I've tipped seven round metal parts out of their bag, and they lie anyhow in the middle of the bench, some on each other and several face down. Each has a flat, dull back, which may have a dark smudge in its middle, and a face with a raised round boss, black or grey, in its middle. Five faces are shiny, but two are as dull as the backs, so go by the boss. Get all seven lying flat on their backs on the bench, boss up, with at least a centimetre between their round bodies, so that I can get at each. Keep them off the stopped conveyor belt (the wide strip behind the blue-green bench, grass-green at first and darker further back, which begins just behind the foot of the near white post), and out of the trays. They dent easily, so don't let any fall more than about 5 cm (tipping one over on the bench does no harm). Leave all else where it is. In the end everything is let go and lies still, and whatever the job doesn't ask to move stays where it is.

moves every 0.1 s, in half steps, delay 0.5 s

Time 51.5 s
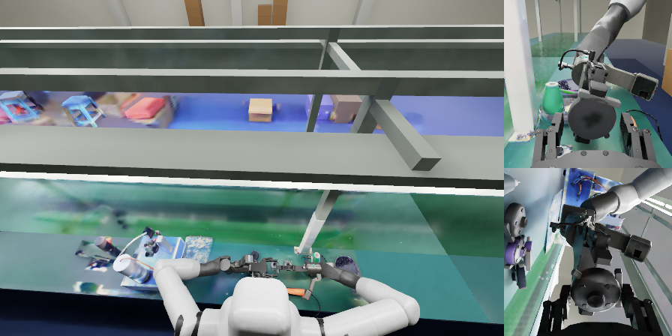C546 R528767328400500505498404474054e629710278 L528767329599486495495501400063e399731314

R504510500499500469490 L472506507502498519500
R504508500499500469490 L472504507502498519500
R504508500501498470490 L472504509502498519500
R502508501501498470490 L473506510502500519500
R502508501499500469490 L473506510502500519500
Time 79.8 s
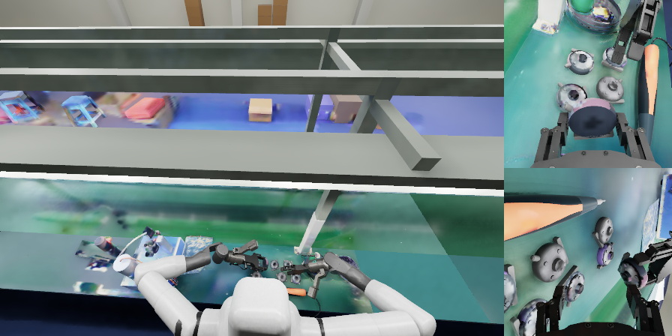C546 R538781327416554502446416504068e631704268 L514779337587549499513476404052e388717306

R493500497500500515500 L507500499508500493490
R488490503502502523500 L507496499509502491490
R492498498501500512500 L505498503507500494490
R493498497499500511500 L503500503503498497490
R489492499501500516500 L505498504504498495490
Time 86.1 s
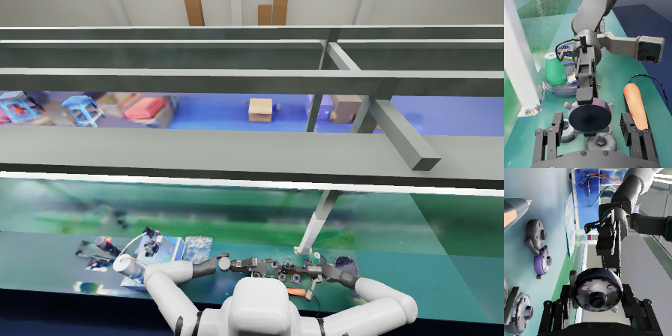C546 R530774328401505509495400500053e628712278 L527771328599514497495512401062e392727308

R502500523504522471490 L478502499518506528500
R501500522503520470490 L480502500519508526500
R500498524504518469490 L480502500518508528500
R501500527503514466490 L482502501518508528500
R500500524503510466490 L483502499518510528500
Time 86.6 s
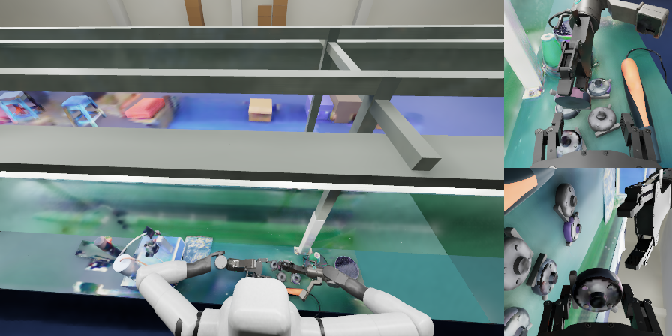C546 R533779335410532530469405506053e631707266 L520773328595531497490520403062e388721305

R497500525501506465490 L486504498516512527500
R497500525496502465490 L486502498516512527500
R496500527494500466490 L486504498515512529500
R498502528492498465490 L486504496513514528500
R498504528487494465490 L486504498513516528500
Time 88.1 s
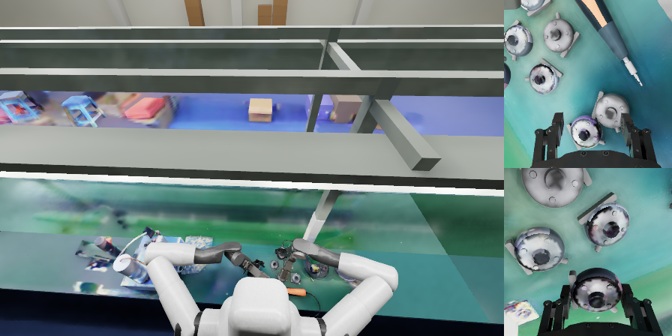C546 R538789352480596521407475525053e618702301 L506781326542591498439527425062e399701321

R503508508492502490490e465470528 L492506503505508513500
R502510505492502490490e461464528 L495506502505508513500
R507508510494502489490 L495506502503506512500
R505508509496500494490 L493506501503506512500
R502508505 L494508504503508512500
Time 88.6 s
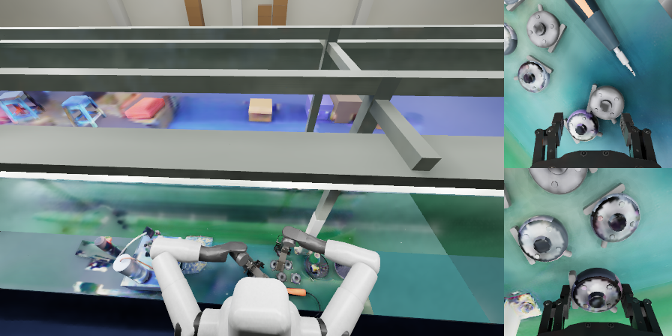C546 R538791355494600507404492528053e607700313 L504782326532595498433522430062e405699325

R502512501e483478508 L495508502503508512500
R500512500e481474509 L495508502501506512500
R505504503 L497504503501504507500
R504504502 L498504504501504507500
R499506502 L499506502502506510500
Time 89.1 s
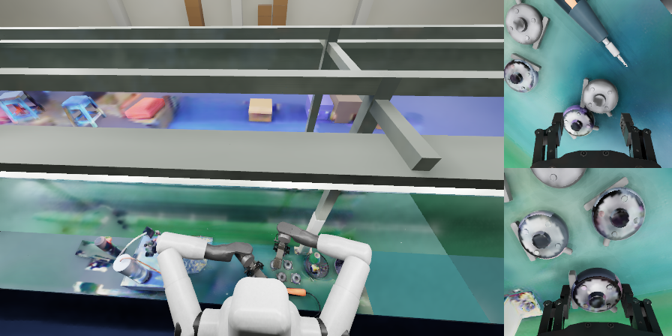C546 R539793357501600502404500529053e600696318 L502784326521598499426516435062e411696328

R499506502e487486505 L499506502503504508500
R500508500e486484507 L499506502501504507500
R505506504 L498506504500504509500
R503506503 L500504504501504507500
R499506502 L501506503502504505500
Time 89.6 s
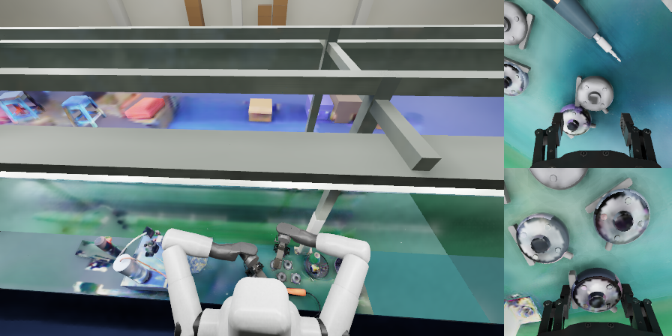C546 R539795356501600501404501529053e598693319 L501785326513599499422510439062e417693331

R500508500 L499506502501504507500
R500508500 L497506501501504507500e524482505
R500508500e491494505 L499506502501504507500e525480503
R500508500e489494504 L500506504501504507500
R504504502501500498514 L501502503
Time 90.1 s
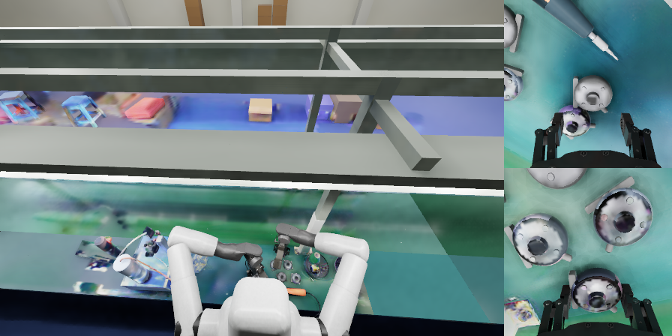C546 R539797357501600501404501529053e597692320 L501787326506600500419505442062e422692333

R501502503501500498514
R499500502500500500511
hold
hold
hold
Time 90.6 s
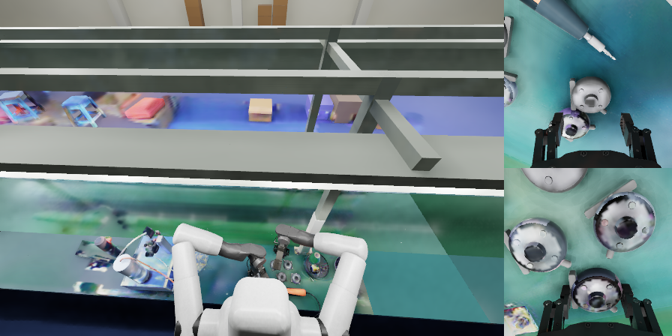C546 R539799356501600501404501529053e595691320 L501789326501600500417500444062e428690334

L499506502
L499512502
L500516500
L501516498
L501516498
L501516498
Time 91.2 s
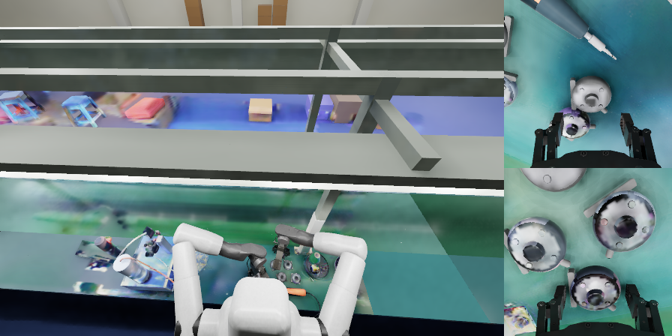C546 R539799357501600501404501529065e595691321 L501789326500600500417500444062e428689334

L501516498
L503516499
L503516499
L500516500
L500516500
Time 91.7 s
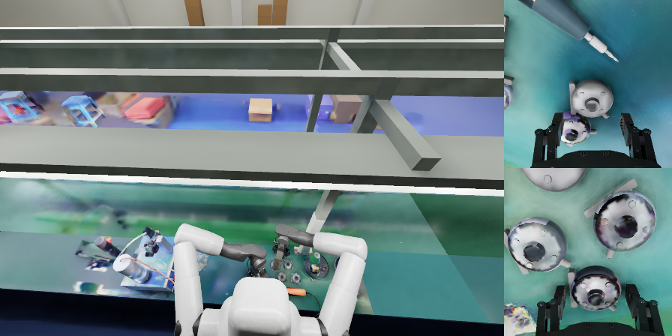C546 R539799356501600501404501529065e595691321 L501792327500600500417500444062e429691334

L501516498
L501518498
L501518498
L501516498
L501516498
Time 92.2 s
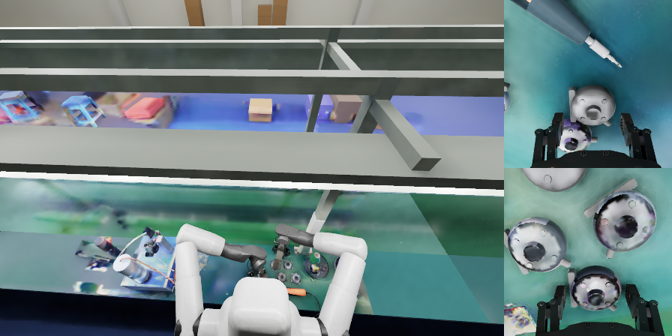C546 R539799356501600501404501529065e595691321 L501795327500600500417500444062e430693335

L500510500
L500504500
hold
hold
hold
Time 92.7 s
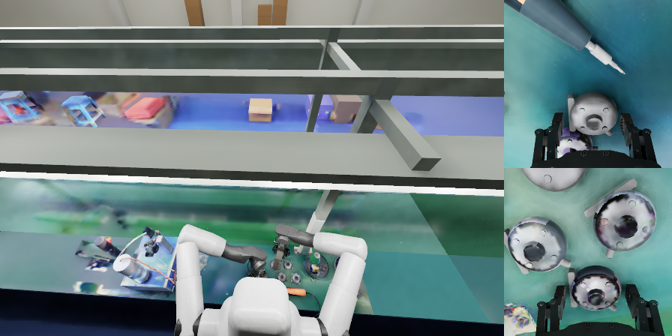C546 R539799357501600501404501529065e595691321 L501799327500600500417500444062e431695335

L501502498500500500460
L501502498500500500460
L500500500500500500460
L500500500500500500460
L500500500500500500460
hold
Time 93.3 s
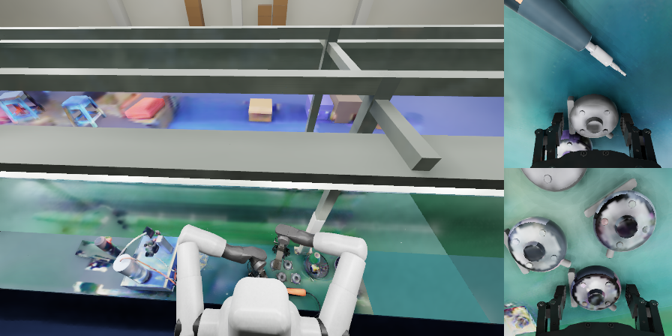C546 R539799357501600501404501529065e595691321 L501800327500600500417500444058e431696336

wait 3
L500470500
L498440499
L488448483502500496490
L477474469500500496490
L479488470
L489500486
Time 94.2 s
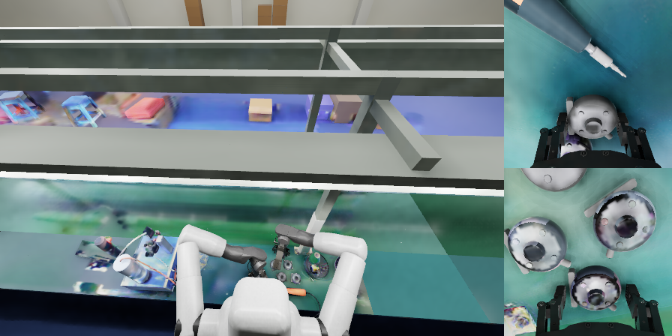C546 R539799357501600501404501529065e595691321 L501799326500600499417500444053e430696335

L494510493
L494516493
L496518494
L498518495
L499518497
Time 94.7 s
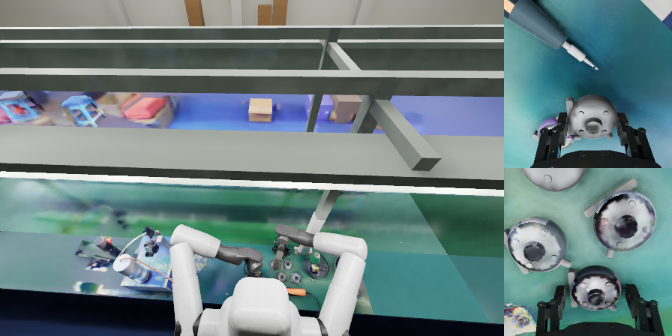C546 R539799357501600501404501529065e595691321 L498792322502600499417501444053e425692333

L499510497
L499510497
L501512498
L499512497
L500512500
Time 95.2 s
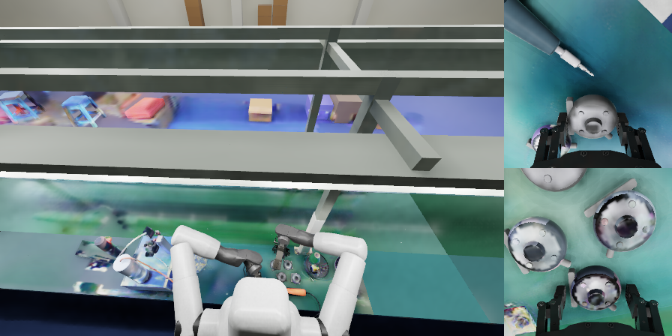C546 R539799357501600501404501529065e595691321 L497795321502600499417501444053e425694334

L500512500
L500508500
hold
hold
hold
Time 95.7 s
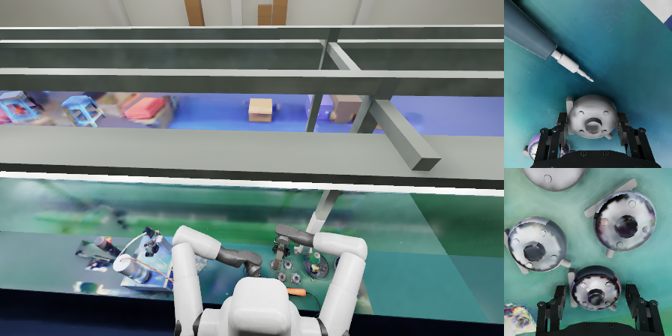C546 R539799357501600501404501529065e595691321 L497798321502600499417501444053e425695334

hold
L501500498498500499514
L501500498498500499512
L500500500500500500510
hold
hold
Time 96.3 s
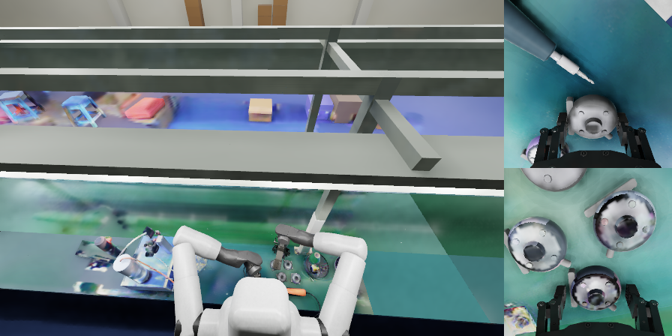C546 R539799357501600501404501529065e595691321 L497799321502600499417501444053e426696334

hold
hold
R500484500 L500470500
R500468500 L500442500
R499450502 L506410511
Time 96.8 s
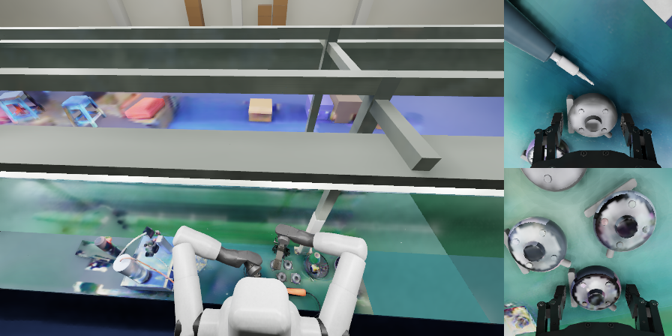C546 R539799357501600501404501529065e595691320 L497800321502600499417501444064e425695334

R497440501 L508392517
R497436501 L512384526
R497436501 L514384531
R499444502e495454487 L515398534
R499450502e491452487 L515412529e501428470
R502474501 L508450517e502446477
R501494498 L501482516
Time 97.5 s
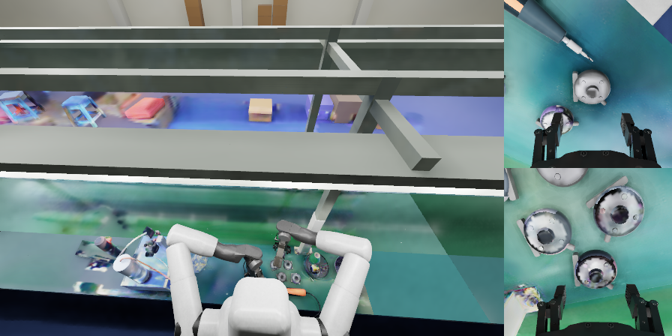C546 R539789357501600501404501529065e597686318 L497781321501600497417499444064e423686331

R500502496
hold
hold
hold
hold
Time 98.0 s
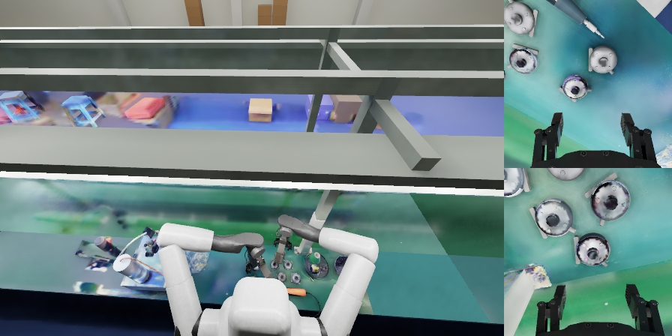C546 R539778357501600501404500529065e597678315 L500761326502600498417501444064e422672326

hold
hold
hold
hold
hold
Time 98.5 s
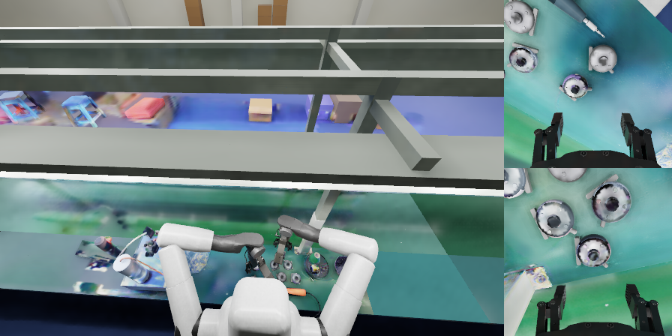C546 R539778357501600501404501529065e597678315 L500761327502600499417501444064e422672325

hold
hold
hold
hold
hold
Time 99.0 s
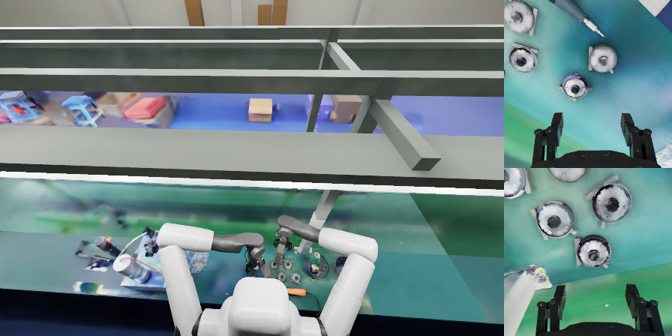C546 R539778357501600501404501529065e597678315 L500761327502600499417501444064e422672325

done
